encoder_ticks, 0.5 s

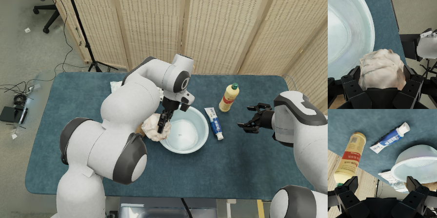R joints 11 -2 -29 -140 65 134 5, 520 -301 223, 43 57 -70, -85 51 -11, 85. L joints -14 27 -9 -98 1 86 42, 450 55 192, -58 20 -79, -73 29 62, 73. Camera 42 32 1122, 47 3 -88, 8 -100 1
2175,2025,1714,453,2791,3568,2110,85,1885,2350,1940,931,2059,3030,2522,73

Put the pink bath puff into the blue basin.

2155,2128,1705,511,2950,3493,2024,85,1833,2438,1922,1016,2079,3061,2495,33
